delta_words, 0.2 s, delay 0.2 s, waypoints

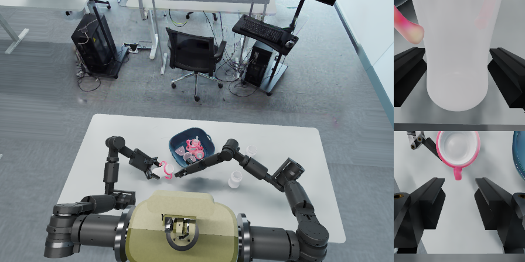R -88 1134 440, -67 75 4, 59 50 63, 33. L -215 1221 478, 62 76 -16, -14 -10 -99, 63. Camera 1289, 0 85 53, 100 -1 0

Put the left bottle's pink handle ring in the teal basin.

R left 16 down 17 away 1 tipaway 1 ccw 1 open 2 L right 0 tipaway 0 close 41
